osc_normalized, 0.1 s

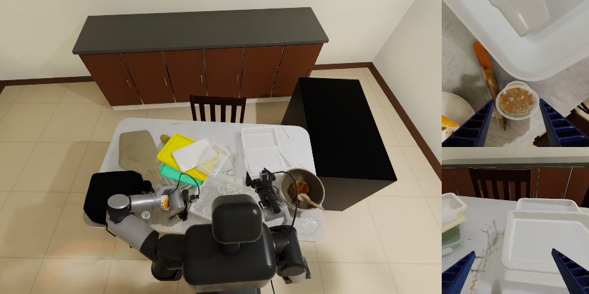R 438 -210 173, 96 16 -25, 16 -99 -2, 103. L 255 241 32, 1 0 -100, -86 -51 -1, 63. Camera -88 31 1330, 52 -4 -85, -7 -100 0

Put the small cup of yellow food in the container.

[0.000, 0.000, 0.000, 0.000, 0.000, 0.000, -1.00, -0.002, 0.001, 0.003, 0.009, 0.006, -0.003, -0.10]
